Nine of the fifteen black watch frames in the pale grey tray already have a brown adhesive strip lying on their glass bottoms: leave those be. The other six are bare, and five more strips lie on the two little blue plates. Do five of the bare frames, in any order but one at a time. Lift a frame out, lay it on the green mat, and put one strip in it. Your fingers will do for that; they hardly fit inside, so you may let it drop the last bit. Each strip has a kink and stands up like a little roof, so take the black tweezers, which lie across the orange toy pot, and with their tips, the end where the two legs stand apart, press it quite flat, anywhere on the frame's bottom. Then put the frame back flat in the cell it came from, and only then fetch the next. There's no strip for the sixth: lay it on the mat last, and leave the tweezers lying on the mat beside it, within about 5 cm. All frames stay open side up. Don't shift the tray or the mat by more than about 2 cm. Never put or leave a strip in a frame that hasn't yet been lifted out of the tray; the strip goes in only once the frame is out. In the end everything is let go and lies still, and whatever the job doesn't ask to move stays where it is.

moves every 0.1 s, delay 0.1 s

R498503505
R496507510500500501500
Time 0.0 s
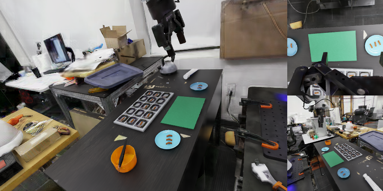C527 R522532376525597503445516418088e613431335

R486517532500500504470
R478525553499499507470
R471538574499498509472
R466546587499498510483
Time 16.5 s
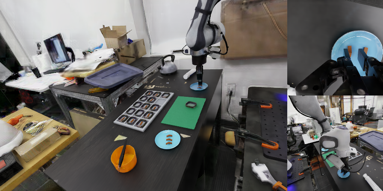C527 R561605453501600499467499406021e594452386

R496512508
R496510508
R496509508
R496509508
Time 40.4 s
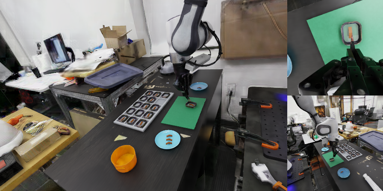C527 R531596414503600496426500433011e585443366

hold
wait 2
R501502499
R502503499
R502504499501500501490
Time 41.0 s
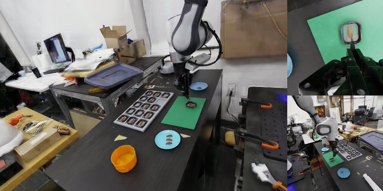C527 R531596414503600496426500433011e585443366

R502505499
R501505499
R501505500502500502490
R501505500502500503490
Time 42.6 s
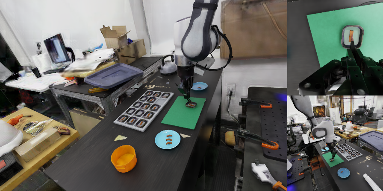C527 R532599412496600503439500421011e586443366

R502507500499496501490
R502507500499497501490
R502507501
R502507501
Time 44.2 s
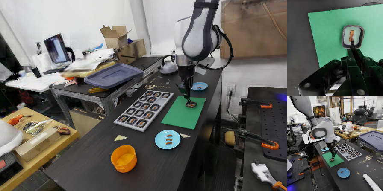C527 R532598412495600503441499419010e587442367

R500475497498500498490
R498479491494499493490
R497483486490498488490
R491487482486498481490
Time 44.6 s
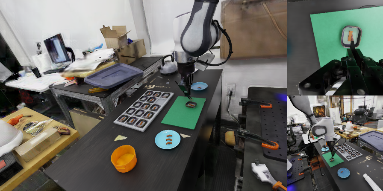C527 R533594410500600499442499418010e589441364

R486490480484497477490
R481493479483497474490
R479498479482497472490
R479503480482498470490
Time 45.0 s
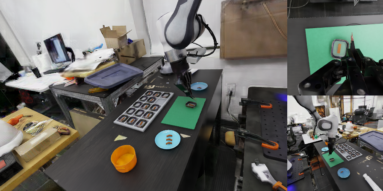C527 R533590403521597485446499416010e586442364

R479506481482498469490
R479511482483498469490
R478515482483497469490
R479523485486498472490
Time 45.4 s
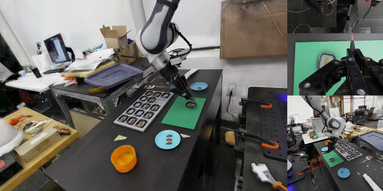C527 R531590394551580468449498414010e572454372

R480530488488498475490
R483533494492499482490
R485533498496500488490
R487525502498500493490
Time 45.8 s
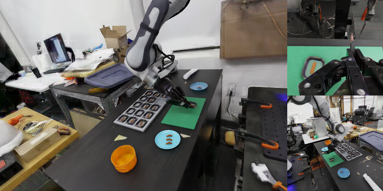C527 R528598390565566462451498413010e561468377

R489516503500501495490
R490506503501501496490
R491500503501501497490
R492497502501500497490
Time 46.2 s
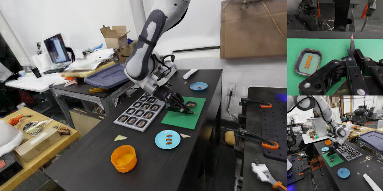C527 R527605390567563461451498413010e557475379

R493496502501500497490
R494497501501500497490
R495497501501500497490
R495499500501500497490
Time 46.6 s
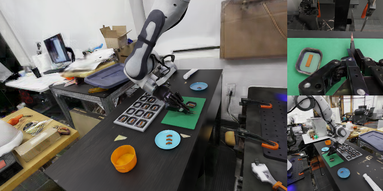C527 R526604390567563461451498413010e556476379

R496500500
R498501500
hold
hold
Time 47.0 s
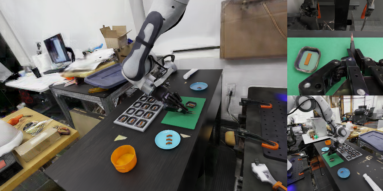C527 R525604390569562461451500413010e555478379

R501499502
hold
hold
hold
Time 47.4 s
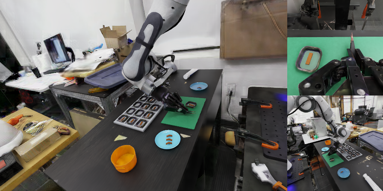C527 R525604391569562461451500413010e555478379

hold
R499503499
R498507500
R499509500
R499510500
R499509500
R498507501
R498506501
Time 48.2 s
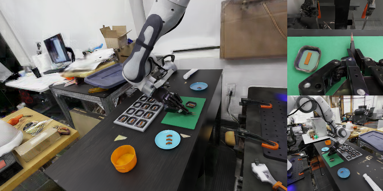C527 R526605390569561461451500413010e555479379

R498505502
R498504501501500501514
R498503501501500501511
R500502500501500501511
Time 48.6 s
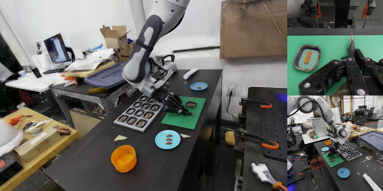C527 R525606391569561461451500413019e555480380

R502501498
R503494498
R504488498
R505477501502496503500
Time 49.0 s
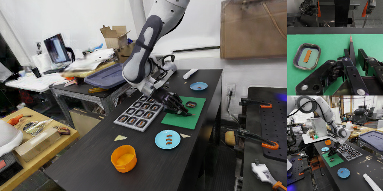C527 R525606391569561461451500413021e555479379

R506466503503491506500
R511466508505478514540
R515469511507466522540
R521477512506457528540
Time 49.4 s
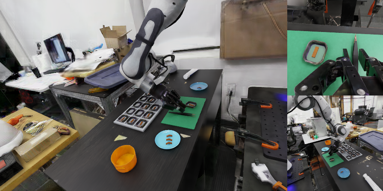C527 R524602395568568472461501408029e557473377

R527481510504451532532
R532484509499449533522
R536485509495447534512
R537486509490447533500
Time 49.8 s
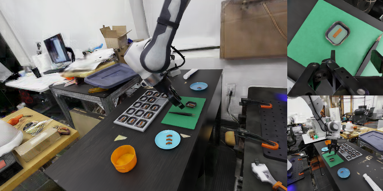C527 R524600403544590507515501401066e570454369

R537487510486447532500
R534488508484452528500
R528489506485458523500
R521491501489469517500
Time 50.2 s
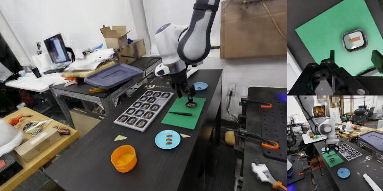C527 R530599408515599507556498417066e584445368

R514496497493479512500
R509502494495486508500
R506507491497492505500
R504512490498495503500
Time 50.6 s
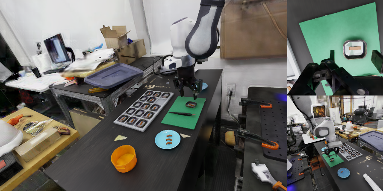C527 R534600411503600501573499431066e590444371

R504514491499498502500
R504514492
R505510495
R504505496
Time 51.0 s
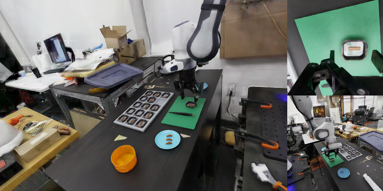C527 R534603409501600500574499433066e589445374

R503502497
R502500497
R502499497
R502499497
R503499497
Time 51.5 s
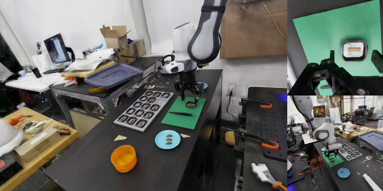C527 R534604409501600500575499434066e589446374

R504500497
R504499497
R503499498
R502498499
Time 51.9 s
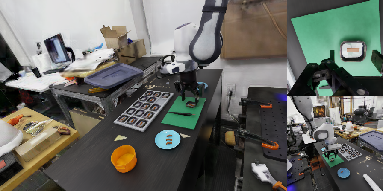C527 R534604408500600500575500434066e589446374

R501497500
R501497501
R500497501
R501497501
R501498500
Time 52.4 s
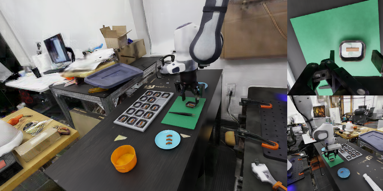C527 R534604408500600500575500433066e589445374

hold
hold
hold
hold
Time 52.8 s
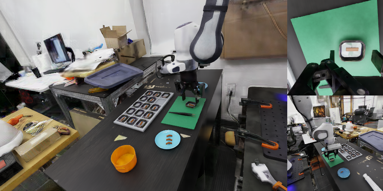C527 R535604408500600500575500434066e589445374

hold
R500502501499499500500
R500505501
R500507501
R500509501
R500511501
R499513501
R498513500
R497513500
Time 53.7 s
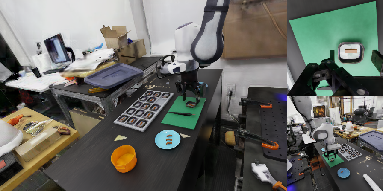C527 R536604408501600500575500434066e589445374

R495511500
R495510500
R494509501
R494508501
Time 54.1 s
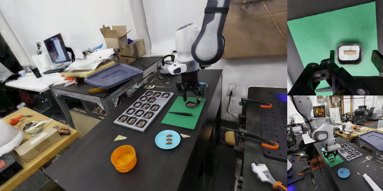C527 R536605408501600500575499434066e589446375

R495508501
R495506502
R496503502500500500460
R497501502500500500460
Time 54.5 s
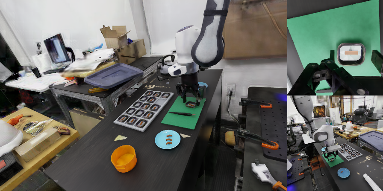C527 R535608408500600500575499434063e588447376

R500499500500500500460
R503497498500500500460
R504490498500500500460
R504484498500500500460
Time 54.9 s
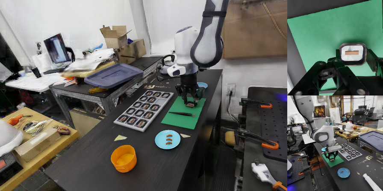C527 R535608408500600500575500434048e587447376

R499471500500505500460
R494458503500511500490
R484457510500525499490
R475460516500536498490
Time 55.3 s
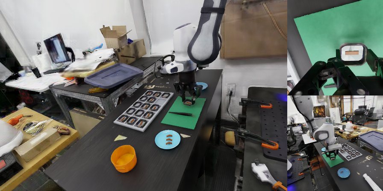C527 R531602410498600500568501427048e588446374

R467472520499545498490
R460483520498550498490
R457492522497554498490
R454499523497555499490
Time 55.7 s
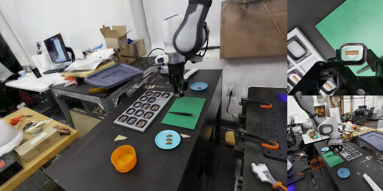C527 R519594418498600503526503404048e586445372

R453503524496556499490
R452505525496555499490
R457507523496550499490
R461508520496544499490
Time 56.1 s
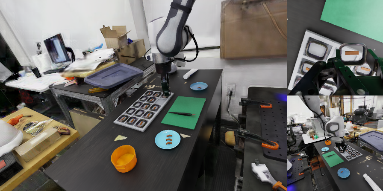C527 R507594425498600503478503403048e579450374

R473515512496530498490
R484521506496519498490
R493525501496510498490
R498527498496506499490
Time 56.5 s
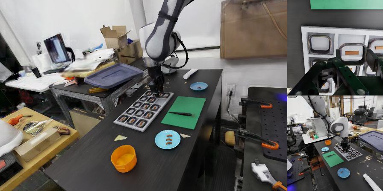C527 R499598430499600503450502413048e572457376

R499522498497504499490
R498517498497502500490
R497510498
R497506498
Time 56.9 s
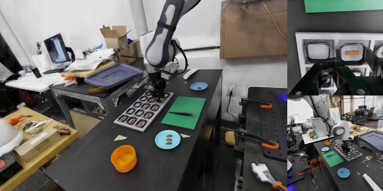C527 R499606430501600501447502415048e569461379

R498502498
R498501497
R498500497
R498499497
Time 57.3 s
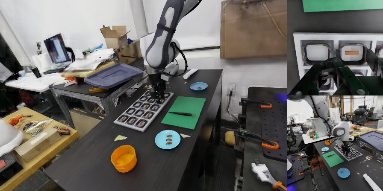C527 R499607430501600501447501415048e568462379

R498499497
R498499497
R498499497
R499499497
R499499498
hold
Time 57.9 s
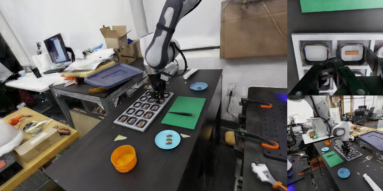C527 R498607429500600500446500416048e568462379

hold
hold
hold
hold
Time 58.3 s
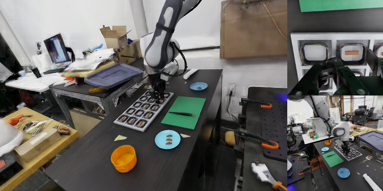C527 R498607429500600500446500416048e568462379

R501500500500500500514
R501500500500500500510
R501499500500501500510
hold
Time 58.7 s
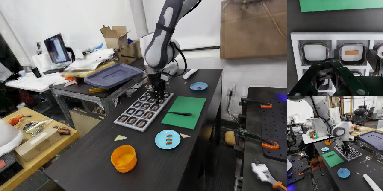C527 R498607429500600500447500415056e568462379

R503498498
R505498497
R505492497
R505486497
R509476505
R514468513
R525470527
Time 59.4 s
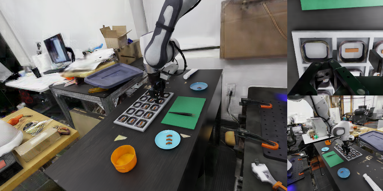C527 R498605430499600500446500416058e569461379

R532475538
R530488534
R524498526
R514507512
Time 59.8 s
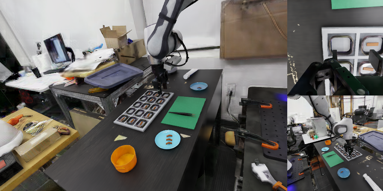C527 R506599442499600501446500416058e573459381

R505512503
R501514499
R499513499
R498509501
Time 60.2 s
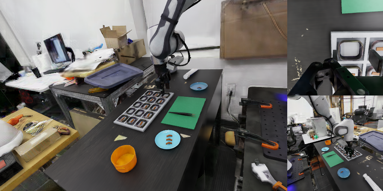C527 R508602442500600500446500416058e574460383

R497506502
R496503502
R497502502
R497501502
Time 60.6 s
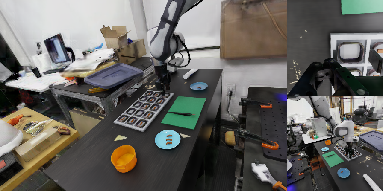C527 R508603442500600499446500416058e573461383

R497502502
R497502501
R498502501
R498501501
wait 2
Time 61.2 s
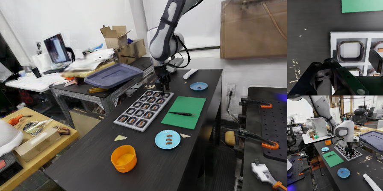C527 R507604443500600500446500416058e573461384

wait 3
R501502500
R501504501
R501507501
R501508501
R501509501
